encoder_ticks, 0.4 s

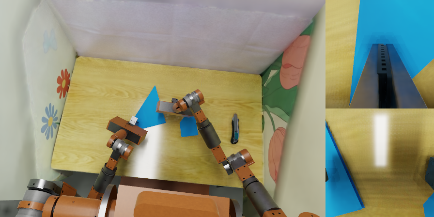R joints 136 -106 -122 -69 12 101 40, 456 20 31, 20 13 -97, -1 -99 -13, 87. L joints -75 -104 130 -128 26 92 -3, 378 181 18, 49 -18 -86, -35 -94 0, 0. Camera 72 36 1247, 31 2 -95, 11 -99 2
3600,847,664,1264,2189,3202,2499,87,1192,867,3523,591,2342,3089,2012,0

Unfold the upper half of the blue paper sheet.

3687,796,590,1399,2296,3224,2748,88,1188,866,3522,595,2342,3100,2014,0
